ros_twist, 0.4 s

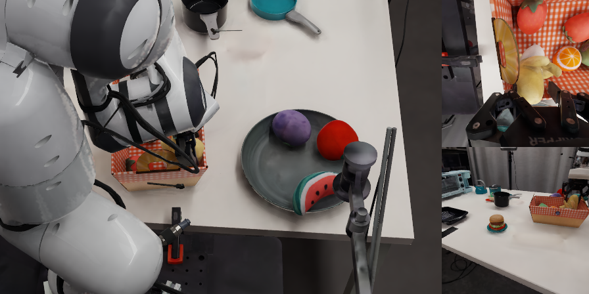R 333 -129 91, 7 -16 -98, 100 4 6, 60. Camera -388 -197 1107, 58 1 -81, 2 -100 0

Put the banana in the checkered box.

twist: {linear: {x: -0.005, y: 0.026, z: 0.134}, angular: {x: 0.00, y: 0.00, z: 0.00}}
gripper: {position: 0.060}
